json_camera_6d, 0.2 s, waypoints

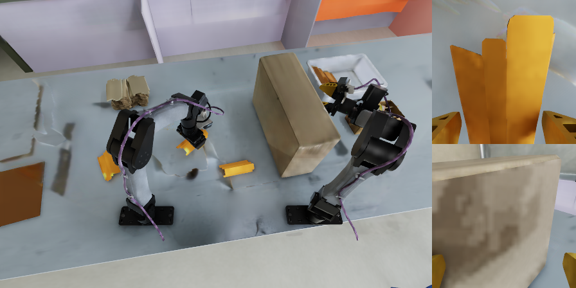R 397 -190 879, -83 -45 34, 56 -71 43, 92. L -100 -16 953, 0 47 88, 72 61 -33, 61. Camera 879, -1 -50 -87
{"right": {"position": [0.397, -0.190, 0.879], "rotation": [-0.042, -0.545, -0.838, 0.563, -0.705, 0.430], "gripper": 0.092}, "left": {"position": [-0.100, -0.016, 0.953], "rotation": [0.696, -0.633, 0.337, 0.718, 0.614, -0.329], "gripper": 0.061}}

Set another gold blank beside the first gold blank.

{"right": {"position": [0.393, -0.190, 0.877], "rotation": [-0.038, -0.545, -0.838, 0.551, -0.711, 0.438], "gripper": 0.093}, "left": {"position": [-0.063, -0.014, 0.953], "rotation": [0.807, -0.511, 0.296, 0.590, 0.700, -0.401], "gripper": 0.060}}
